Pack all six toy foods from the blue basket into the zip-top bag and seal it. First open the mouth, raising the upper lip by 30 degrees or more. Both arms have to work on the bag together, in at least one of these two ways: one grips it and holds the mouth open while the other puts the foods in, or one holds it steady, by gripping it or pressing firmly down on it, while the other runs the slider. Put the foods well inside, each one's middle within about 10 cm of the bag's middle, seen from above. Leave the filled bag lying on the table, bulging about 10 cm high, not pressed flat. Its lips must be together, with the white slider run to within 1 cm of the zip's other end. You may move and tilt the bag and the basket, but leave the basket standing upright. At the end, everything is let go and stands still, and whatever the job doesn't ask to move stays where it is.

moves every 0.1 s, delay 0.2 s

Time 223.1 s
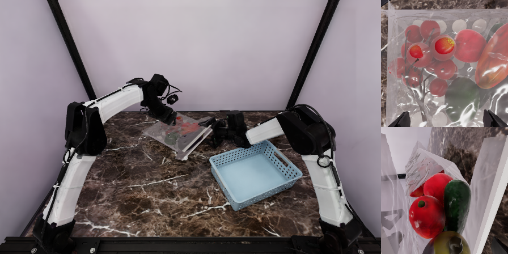C540 R511646419422537551530593478091 L471630421527589536581499441073

R495456508505502505500 L500458504509502493500
R495454508505503505500 L503476502506503496500
R495454508506503505500 L503480501505503496500
R494451508507502506500 L503480502505503496500
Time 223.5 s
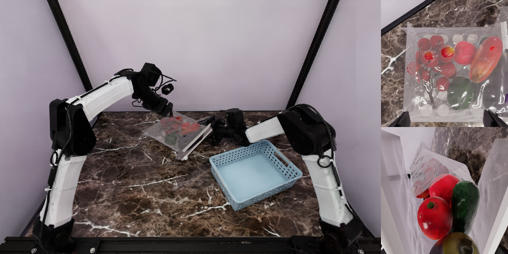C540 R510644420422537551529593477088 L470619421532585542581499441073

R494450508507502506500 L502481502504502496500
R493450509507502506500 L501481502504501497500
R493450508507502506500 L500482502504500498500
R493449508507502506500 L499483502504500498500
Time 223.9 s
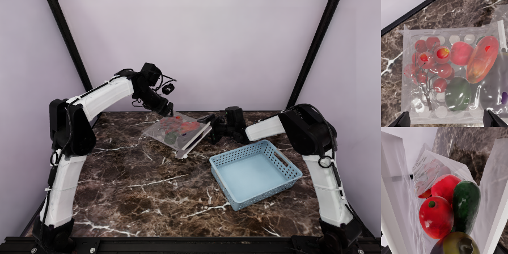C540 R510641421423537551529593477088 L470618421534584542580498440073

R493450507507502506500 L500486502503500498500
R494453506507502506500 L500491502
R495456506507502506500 L500498502
R496458505507502506500 L500503501
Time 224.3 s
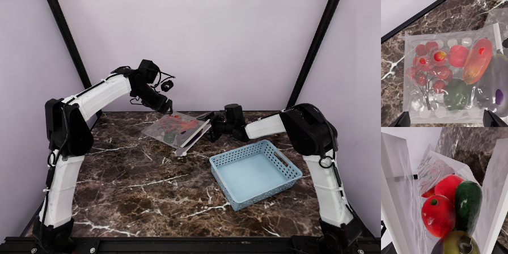C540 R509639422422536552528593477088 L470614422536582545580498439073

R496459505507502505500 L500504500
R496459505507501505500 L500504500
R496459505507501505500 L500504500
R496462505507501505500 L500504500
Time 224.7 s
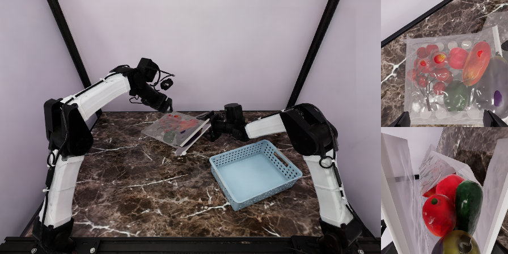C540 R509638422422536552528593477088 L470613422536582545580498440073

R498471504506501504500 L501504500
R500487503503501502500 L500504500
R501502502 L500504500
R501509501 L500504500
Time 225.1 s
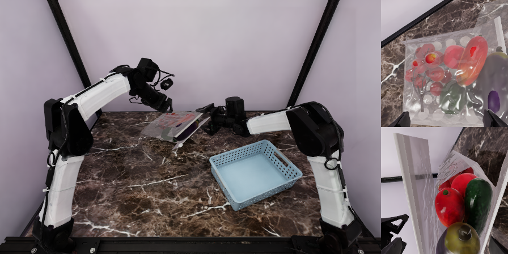C540 R507626423421528554523596483088 L470613422536582545580498440073

R501509501 L500504500
R501509501 L501504500
R501509501 L500504500
R501509500 L500504500
